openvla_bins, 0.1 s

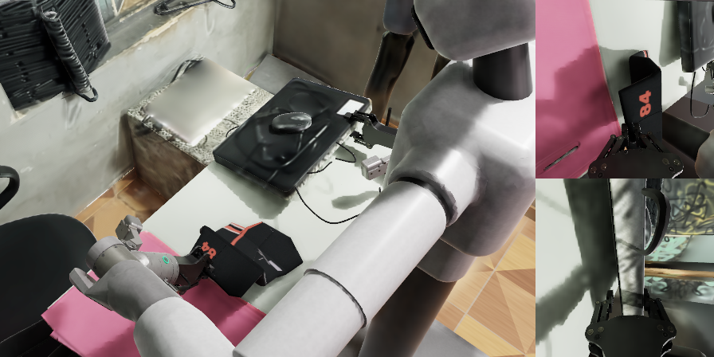R 202 -131 1299, -77 -33 55, -18 -72 -67, 45. L -116 174 1001, 40 17 90, 56 -83 -9, 9. Camera 1002, 0 -62 -78

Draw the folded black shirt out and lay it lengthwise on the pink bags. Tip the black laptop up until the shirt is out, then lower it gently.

128 128 128 128 128 128 106 128 128 128 128 128 128 0
